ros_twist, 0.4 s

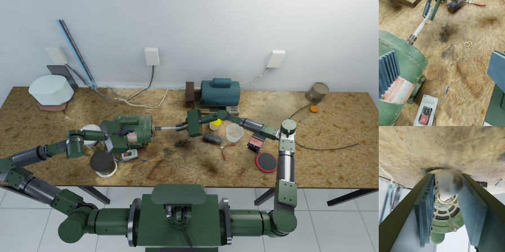R 543 29 92, 2 84 -55, -99 -6 -14, 21. L 381 233 258, 33 -63 -70, -88 -47 0, 86. Camera -105 -18 1169, 52 -2 -85, 1 -100 2

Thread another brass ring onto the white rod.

right_twist: {linear: {x: 0.001, y: 0.002, z: -0.001}, angular: {x: 0.02, y: -0.01, z: 0.00}}
right_gripper: {position: 0.032}
left_twist: {linear: {x: 0.000, y: 0.000, z: 0.000}, angular: {x: 0.00, y: 0.00, z: 0.00}}
left_gripper: {position: 0.086}
